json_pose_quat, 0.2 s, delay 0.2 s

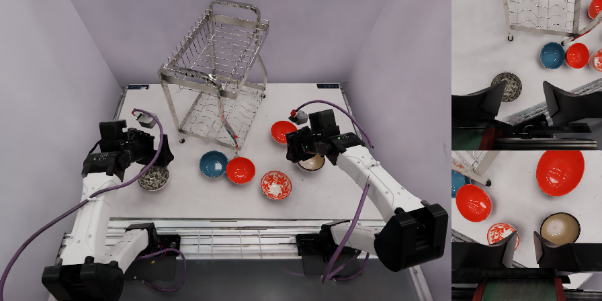R 287 -202 137, 50 33 -80, 44 -89 -10, 37. L 263 261 196, 66 -34 -67, -32 -93 16, 85. Camera -123 24 856, 51 2 -86, 0 -100 -3
{"right": {"position": [0.287, -0.202, 0.137], "rotation": [0.117, -0.927, -0.200, -0.296], "gripper": 0.037}, "left": {"position": [0.263, 0.261, 0.196], "rotation": [0.139, 0.906, -0.120, 0.381], "gripper": 0.085}}

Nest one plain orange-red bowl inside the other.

{"right": {"position": [0.301, -0.130, 0.136], "rotation": [0.134, -0.934, -0.153, -0.294], "gripper": 0.036}}
